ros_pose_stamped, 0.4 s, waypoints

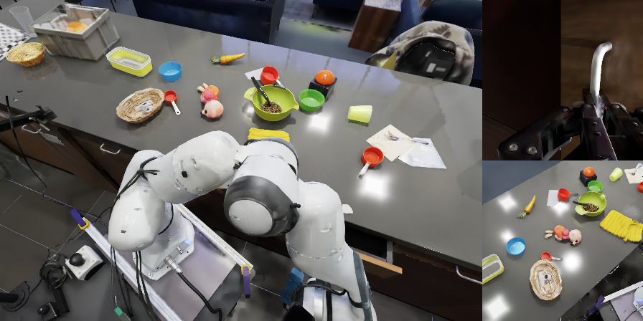R 276 -455 -103, 81 25 -53, 50 16 85, 10. Camera -36 -342 796, 43 35 -83, 63 -78 0
pose: {position: {x: 0.2764, y: -0.4553, z: -0.1026}, orientation: {x: 0.518, y: 0.704, z: 0.391, w: 0.289}}
gripper: {position: 0.0098}

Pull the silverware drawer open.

pose: {position: {x: 0.2022, y: -0.4796, z: -0.1019}, orientation: {x: 0.508, y: 0.702, z: 0.405, w: 0.293}}
gripper: {position: 0.0000}
